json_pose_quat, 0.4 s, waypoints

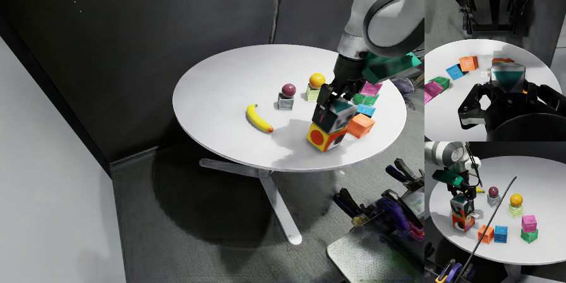R 456 28 135, -1 0 -100, 2 100 0, 75. Camera 147 537 533, 66 -24 -71, -42 -90 -8
{"arm": {"position": [0.456, 0.028, 0.135], "rotation": [0.003, -0.010, -1.000, 0.002], "gripper": 0.075}}

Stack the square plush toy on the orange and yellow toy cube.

{"arm": {"rotation": [0.002, -0.010, -1.000, 0.002], "gripper": 0.088}}
